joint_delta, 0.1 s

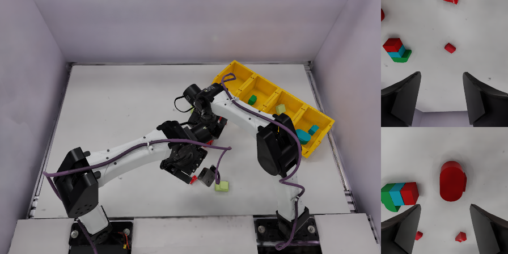R joints 38 122 103 -64 15 68, 342 -47 80, 26 -13 -96, -49 -87 -2, 69. L joints -58 96 80 -64 -3 66, 208 52 130, 12 -11 -99, -83 54 -16, 61. Camera -149 25 952, 51 -2 -86, -2 -100 1

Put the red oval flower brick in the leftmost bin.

R503499481504531510501 L493485498508508516499
